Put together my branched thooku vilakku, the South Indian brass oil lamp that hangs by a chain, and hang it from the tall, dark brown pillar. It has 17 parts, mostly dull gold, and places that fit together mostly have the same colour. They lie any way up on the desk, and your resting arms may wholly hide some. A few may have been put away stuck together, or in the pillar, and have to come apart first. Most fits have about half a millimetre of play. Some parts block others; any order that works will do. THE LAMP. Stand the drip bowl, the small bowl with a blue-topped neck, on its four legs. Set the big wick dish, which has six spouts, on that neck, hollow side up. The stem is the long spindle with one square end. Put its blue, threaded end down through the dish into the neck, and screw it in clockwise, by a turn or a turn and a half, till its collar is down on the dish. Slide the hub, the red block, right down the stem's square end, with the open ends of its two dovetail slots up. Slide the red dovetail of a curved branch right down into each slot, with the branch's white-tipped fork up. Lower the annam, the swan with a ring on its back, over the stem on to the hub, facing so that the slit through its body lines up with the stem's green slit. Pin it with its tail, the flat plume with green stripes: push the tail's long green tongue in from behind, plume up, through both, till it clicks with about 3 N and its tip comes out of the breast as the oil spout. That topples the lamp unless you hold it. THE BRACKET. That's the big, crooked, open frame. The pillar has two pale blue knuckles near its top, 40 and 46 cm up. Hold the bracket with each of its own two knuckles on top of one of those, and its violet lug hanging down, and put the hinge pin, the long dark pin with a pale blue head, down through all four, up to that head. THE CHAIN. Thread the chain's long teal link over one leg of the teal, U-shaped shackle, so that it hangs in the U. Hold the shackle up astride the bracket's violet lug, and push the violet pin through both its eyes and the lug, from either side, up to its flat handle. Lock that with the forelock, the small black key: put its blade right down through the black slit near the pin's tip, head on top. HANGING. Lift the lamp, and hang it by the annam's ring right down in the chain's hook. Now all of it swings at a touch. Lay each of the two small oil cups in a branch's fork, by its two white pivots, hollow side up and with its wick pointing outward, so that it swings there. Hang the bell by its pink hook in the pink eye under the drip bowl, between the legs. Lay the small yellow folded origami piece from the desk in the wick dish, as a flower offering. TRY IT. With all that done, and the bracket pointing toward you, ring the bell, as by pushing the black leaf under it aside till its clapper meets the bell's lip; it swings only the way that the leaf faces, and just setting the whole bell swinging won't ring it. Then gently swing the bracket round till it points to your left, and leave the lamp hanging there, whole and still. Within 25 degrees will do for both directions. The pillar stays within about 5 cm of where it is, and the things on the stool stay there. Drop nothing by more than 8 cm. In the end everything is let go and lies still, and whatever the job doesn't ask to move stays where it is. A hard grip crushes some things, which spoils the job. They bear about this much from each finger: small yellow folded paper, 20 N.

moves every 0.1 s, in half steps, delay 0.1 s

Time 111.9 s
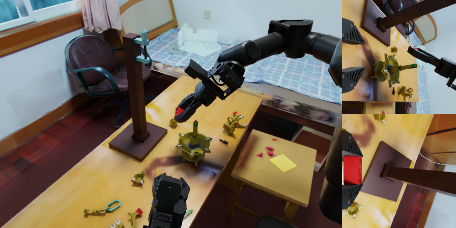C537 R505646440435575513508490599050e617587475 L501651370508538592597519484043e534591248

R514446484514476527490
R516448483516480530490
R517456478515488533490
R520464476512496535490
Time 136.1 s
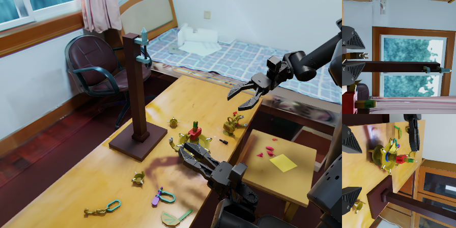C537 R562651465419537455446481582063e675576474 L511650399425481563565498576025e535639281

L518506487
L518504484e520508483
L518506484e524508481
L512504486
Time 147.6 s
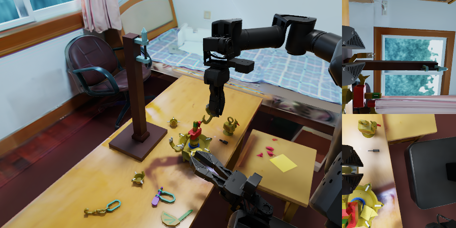C537 R542646440511599487433498426013e615583475 L518651393425481563565497576025e541641276

hold
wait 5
R499502498
R497504499501498497490
R498506501
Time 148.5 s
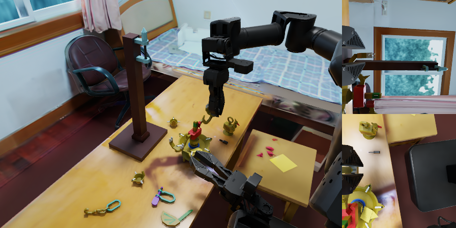C537 R542646440512599488434499425013e614581475 L518651393425481563565497576025e541641276

R500508500e493472497
R502510499e496464498
R502506508
R501512506
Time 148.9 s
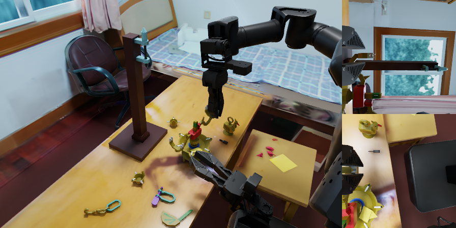C537 R542647439512598487434498425013e613577474 L518651393425481563565497576025e541641276

R502518503
R504520502e496484498
R505522504e495480496
R507524507
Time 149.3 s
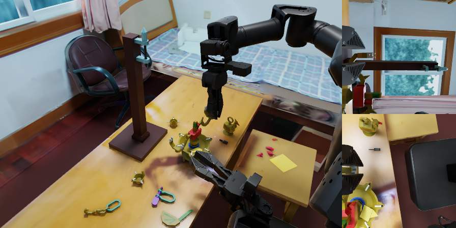C537 R541648439511599487434497425013e612576474 L518651393425481563565497576025e541641276

R508528505
R508524505
R510520505
R510518505
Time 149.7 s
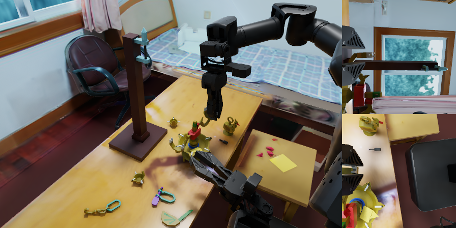C537 R541649439511599487434497425015e612575474 L518651393425481563565497576025e541641276

R509518504
R508518505
R509518506
R510518505
R509518504
R509518504
R509518506
R509518506
R509518504
R509518504
R509518504
R510504505
R510492505
R507480503
R504474502
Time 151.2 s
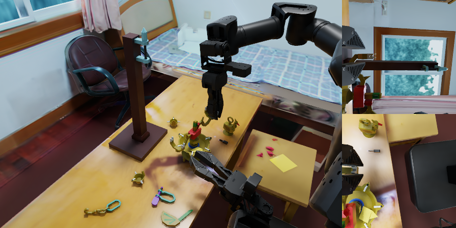C537 R542647440513598488434499425013e612573473 L518651393425481563565497576025e541641276

R502484503502502499488e501476497
R499492503500502500488e501480497
R500498504502500499488
hold
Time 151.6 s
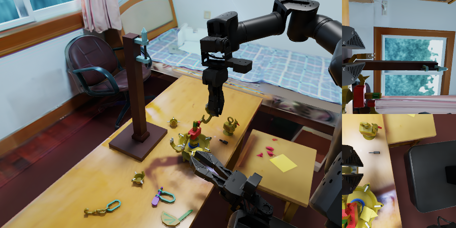C537 R542645440513598488433499425013e612571473 L518651393425481563565497576025e541641276

hold
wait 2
R499504505499494498490
R496506509499490498490
R497508507499492498490
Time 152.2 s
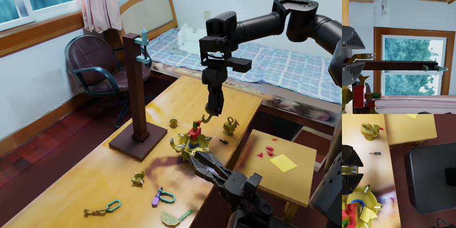C537 R542646441514598488437500423013e610571472 L518651393425481563565497576025e541641276

R498504501e489490493
Re494488494
hold
hold
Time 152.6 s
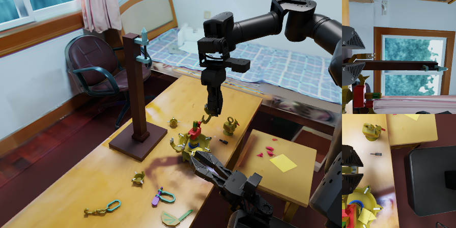C537 R542646441515598488438500422013e609570472 L518651393425481563565497576025e541641276

hold
hold
hold
R499500498502502499490
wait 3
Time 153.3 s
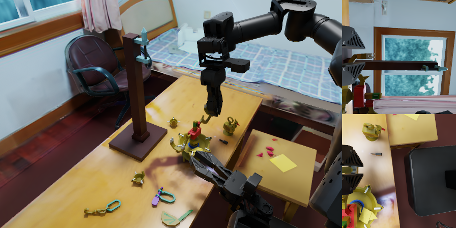C537 R542646441515598488437500422013e609570472 L518651393425481563565497576025e541641276

hold
R500502500
R500506500
R500508500
R501508502
R501508502e494484494
R500510500e493482493
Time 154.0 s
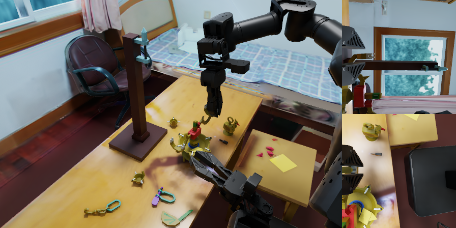C537 R542648441515598488437500422013e609569471 L518651393425481563565497576025e541641276

R500502504
hold
hold
hold
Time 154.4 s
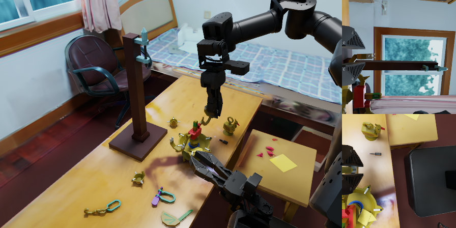C537 R542648441515598489437501422013e608568471 L518651393425481563565497576025e541641276

hold
R500506500
R500512500
R500514500
R502516499
R502516499499502498490
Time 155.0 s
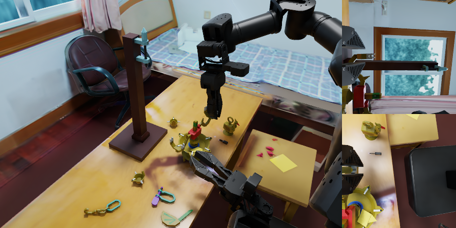C537 R542650441515598488437500422013e608569471 L518651393425481563565497576025e541641276

R502516499
R500510500
R500504500e499492498
Re499490498
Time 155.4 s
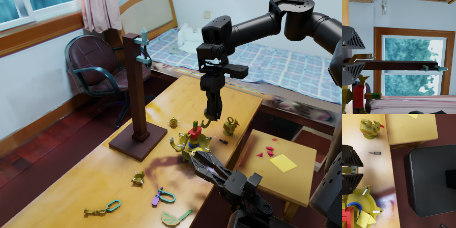C537 R542652441515598488436500423013e608569471 L518651393425481563565497576025e541641276

hold
hold
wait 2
R500502500500500500514
R500502500500500500514
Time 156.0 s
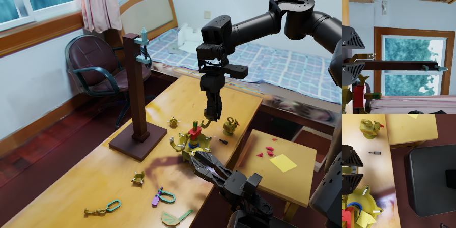C537 R542652441515598488436500423014e607568470 L518651393425481563565497576025e541641276

R501502502500500500512
R500500500500500500505
hold
hold
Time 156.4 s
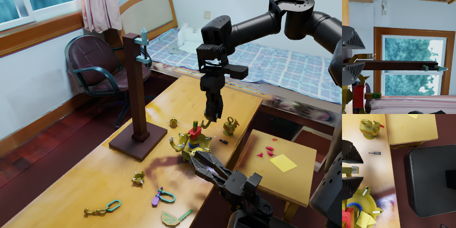C537 R542652441515598488436501423025e607568470 L518651393425481563565497576025e541641276

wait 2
R497482502
R495464503
R488440507
R485424509
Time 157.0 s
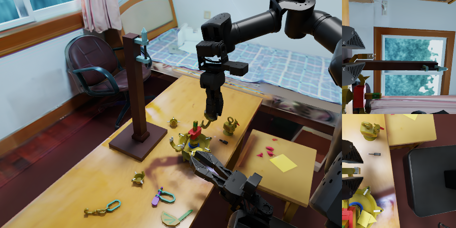C537 R542646442517598488436501423025e607567470 L518651393425481563565497576025e541641276

R487450506
R494482501
hold
hold
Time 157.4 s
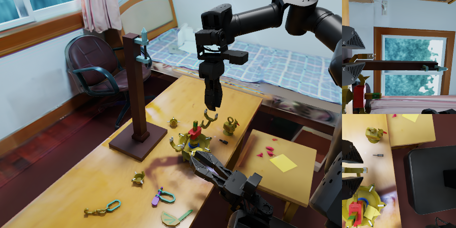C537 R540640443516598488436501423025e607564469 L518651393425481563565497576025e540639274

R484498517506490513515 L489498486492514498500
R469498530508482525515 L478498471483526499500
R462494537509480530525 L469494460478530502500
R463494539509478530518 L475494463479532501500
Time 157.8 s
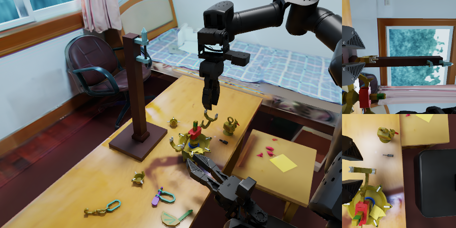C537 R534640449500600496447496415046e609565470 L514652388438491578578506562025e535626264

R465500538511478529512 L473494463480530503500
R465504538509480530505 L473496463479530501500
R465514535508478528500 L472494461479532501500
R465524535508478528500 L472492461479532504500
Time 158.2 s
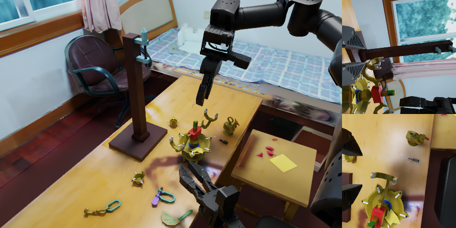C537 R527641456481598501461493408054e612567473 L510652382457503590590512543025e533609255

R464536534508478528500 L469494460479530504500
R466546532508478528500 L465492463480528503500
R483530515505488516500 L477494477488516503500
R487534513504490514500 L479494480490514504500
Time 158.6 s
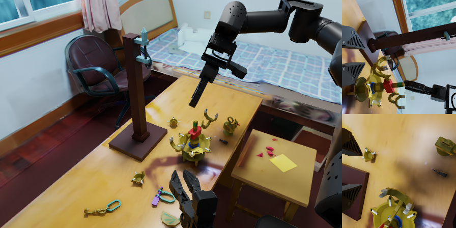C537 R521649462464593503475494403054e616574475 L504651375474515595596518523025e533595249

R474546523506484522500 L483498475486522499500
R484550524505488516500 L472496473486516504500
R484550519505488516500 L474494476486516504500
R476550522505486520500 L479498478487520501500
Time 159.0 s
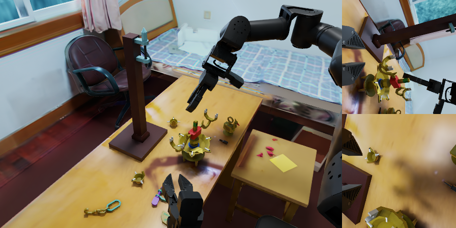C537 R514659468449586503488496401054e621580477 L502652369491526596598519504025e534590247

R486556520505486516500 L474494476488518503500
R495536510502492508500 L482496485492510502500
R496530509501494506500 L484494489494508501500
R489526513504494510500 L490498487493510500500
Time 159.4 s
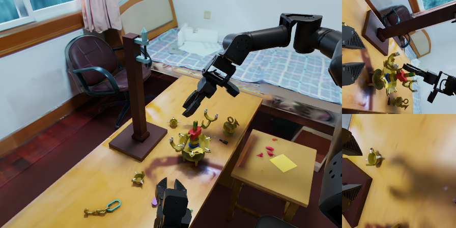C537 R512665470443582501495498400054e623585478 L500651367500531595598519494025e534588247

R497532514502494508500 L484496489494508501500
R497526507501496506500 L487498489497506502500
R498520508503498505500 L489496493497504502500
R497516507502496503500 L492498495496504500500
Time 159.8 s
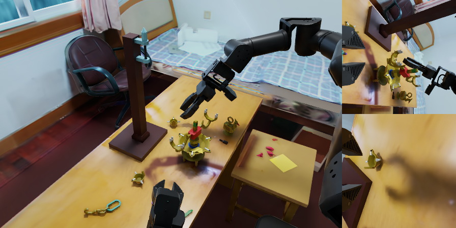C537 R510670472438579501498500400054e625587478 L498652364504535594597519488025e534588247

R499516505500496504500 L492496495498504501500
R496514509 L491496494498504501500
R500518507501498502500 L494496494497504499500
R498512508502498503500 L493496497498504501500
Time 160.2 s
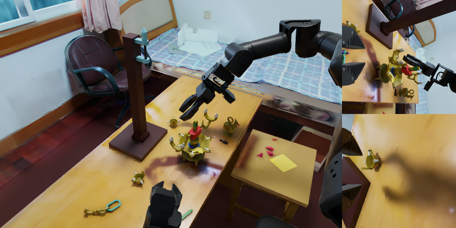C537 R509673473436577500501500400054e625588478 L497651363508537593597519484025e534588248

R499508503 L495498499
hold
hold
hold
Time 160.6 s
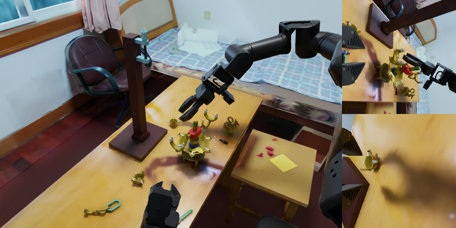C537 R509673473435576500501501400054e625589478 L497651363508537592597519484025e534588248

R494510501500500500481
R485518502500500500481
R477526497499500498471
R476528498499500498480
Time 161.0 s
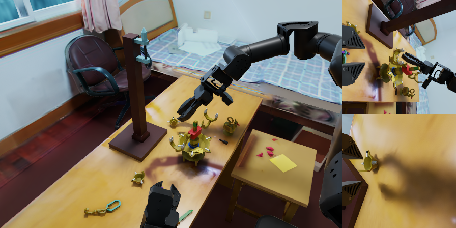C537 R506677474436577499501500400030e622590477 L496651363508537593597519484025e534588248

R483518499500500500487
R488516500500500500495
R486516499
R487516498
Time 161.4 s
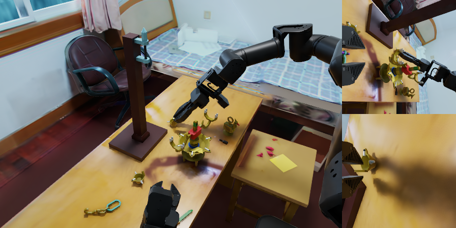C537 R503680474436577499501500400021e619592476 L496651363508537593597519484025e534588248

R491514496
R492512498
R490512499
R490512499
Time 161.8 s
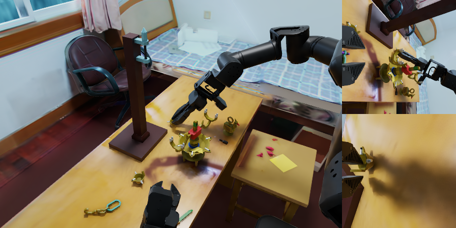C537 R501682474436577499501500400021e616593475 L496651363508537593597519484025e534588248

R492510498
R496506498502500499479
R497502499502500499479
R499502498500500500487
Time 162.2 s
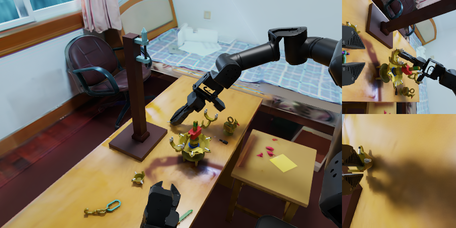C537 R500683474436577500501501400006e615594474 L496651363508537593597520484025e534588248

R499502498500500500495
R501502497500500500495
R502502499499500498495
hold
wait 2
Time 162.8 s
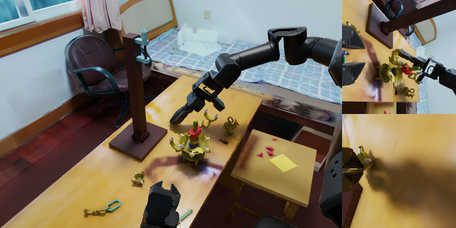C537 R501683473437577499501500400006e615592475 L496651363508537593597520484025e534588248

hold
R502464499
R502428499
R501396497502506503495
R504388491501510506495
R518390475500516504495
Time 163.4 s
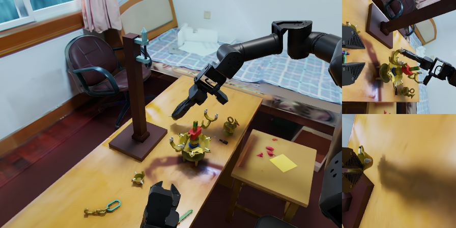C537 R504667471438578503495500400006e620586477 L496651363508537593597520484025e534588248

R530392468502522503495
R533394459500522504495
R536396459500524504495
R541402456500528504495
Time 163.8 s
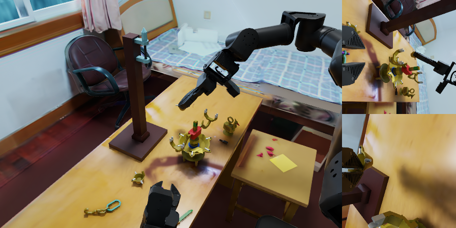C537 R511650464439578514479501402006e626582479 L496651363508537593597520484025e534588248

R544406450500530504495
R545434451502530503495
R541452452502528503495e513510502
R536472459499520503495e505514501
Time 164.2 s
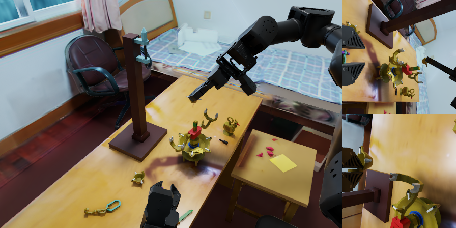C537 R521637455444577529457503410006e630580480 L496651363508537593597520484025e534588248

R535484458498520504495
R538492463499524503495
R536498459500520500495
R520498471500510500495
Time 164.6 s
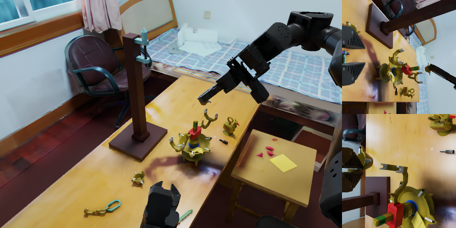C537 R529635447449577538443502418006e630583480 L496651363508537593597520484025e534588248

R512508481498506501495
R510514489499508503495
R511518487500506500495
R509514488500506500495e492494498
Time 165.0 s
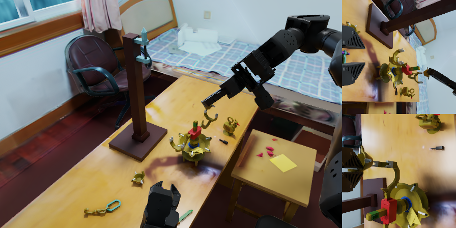C537 R532638444451577540439502421006e628584479 L496651363508537593597520484025e534588248

R506510491e495490499
R506506494501504502495
R504506495
R505508492501504502495
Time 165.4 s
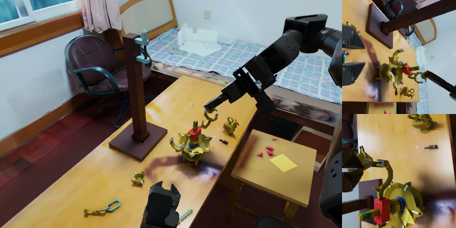C537 R533641443451577542437502423006e627584479 L496651363508537593597520484025e534588248

R504506495
R501502495e496488500
Re497486499
R497492502
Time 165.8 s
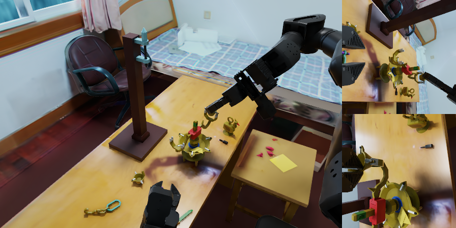C537 R534642443452577542436502423006e627584479 L496651363508537593597520484025e534588248

R497494499
R497496499
R497496499
R498496501
hold
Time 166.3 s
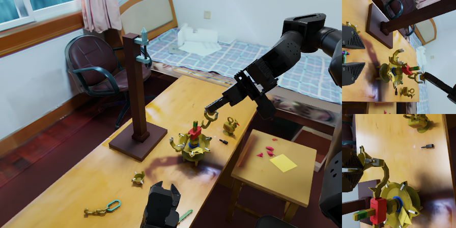C537 R534641442452577542436502423006e626584479 L496651363508537593597520484025e534588248

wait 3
R500504500502498499495
R500510500502496496495
R502514499
R502514499
R502514499
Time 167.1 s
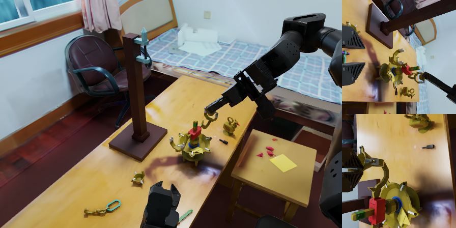C537 R533643442451576542437503422006e626583479 L496651363508537593597520484025e534588248

R502516499e497488499
R503516501e497484499
R503512501
R502510499
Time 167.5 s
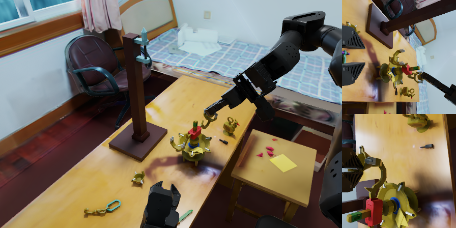C537 R533645443452577542437503422006e626582479 L496651363508537593597520484025e534588248

R501508497
R502506499
R503504501
R503504501
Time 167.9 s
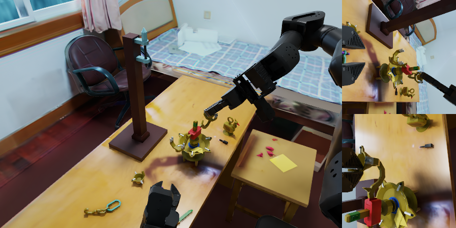C537 R534645442452577542437503422006e625582479 L496651363508537593597520484025e534588248

R502504499
R502504499
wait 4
R500500500500500500514
R500500500500500500514
R500500500500500500511
R500500500500500500505
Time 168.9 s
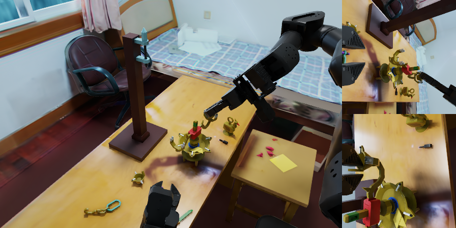C537 R534645442452577542437503422018e625582479 L496651363508537593597520484025e534588248

hold
hold
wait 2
R509486492
R517472485
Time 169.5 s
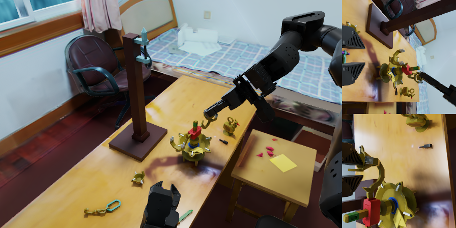C537 R535644441453577542437504422019e626581479 L496651363508537593597520484025e534588248

R525450475
R532438471
R519458481
R503482493e504480500
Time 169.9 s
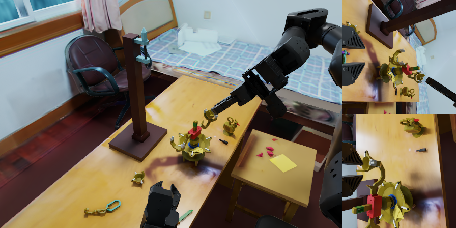C537 R540636437452577542438504422019e626579479 L496651363508537593597520484025e534588248

R499496503e503484501
R499496503
hold
hold
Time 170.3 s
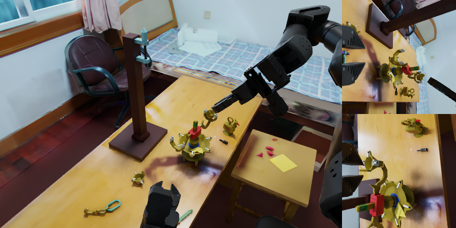C537 R540636437452577542437504422019e627578479 L496651363508537593597520484025e534588248

hold
R512508509499502503525
R526518519500504504524
R538528524501506502540
R537530522500506500531
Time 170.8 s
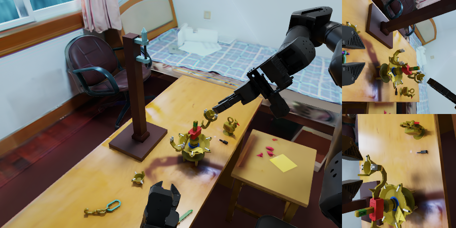C537 R544639441451575544435502424053e633579480 L496651363508537593597520484025e534588248

R543538528500506500527e548508506
R549546534501506502515e560512506
R547542530501506502508
R543548528501506502500
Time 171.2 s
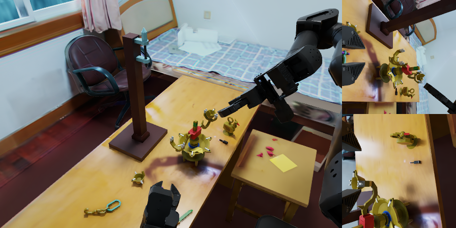C537 R551645446451574546433502426073e642582481 L496651363508537593597520484025e534588248

R543556528501506502500
R547564527500508500500
R534544517
R532548513
